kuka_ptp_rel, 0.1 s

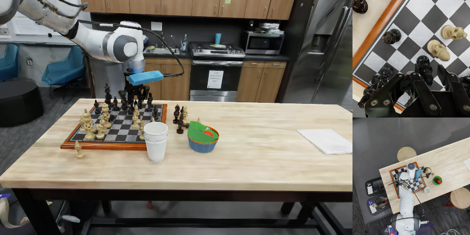R joints -6 25 -6 -96 4 122 -66, 654 -133 73, -2 0 -100, -79 61 2, 40. Camera -68 -456 467, 85 16 -49, 21 -98 3

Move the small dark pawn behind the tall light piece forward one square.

PTP_REL {A1 -0.06, A2 0.06, A3 0.04, A4 0.04, A5 -0.01, A6 0.03, A7 -0.02}
